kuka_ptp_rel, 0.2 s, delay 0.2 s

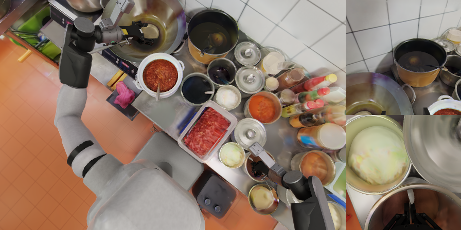R joints 91 77 -109 -112 28 43 55, 342 -274 306, 4 18 -98, 96 -26 -1, 2. L joints 2 49 -32 -105 -15 57 -59, 469 426 483, 76 -31 -57, -38 -92 -1, 70. Camera 173 63 1187, 13 10 -99, 63 -78 0

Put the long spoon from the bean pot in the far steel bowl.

R: PTP_REL {A1 2.79, A2 2.50, A3 1.88, A4 -0.64, A5 0.60, A6 -0.27, A7 3.54}
R: GRIP(0.0)
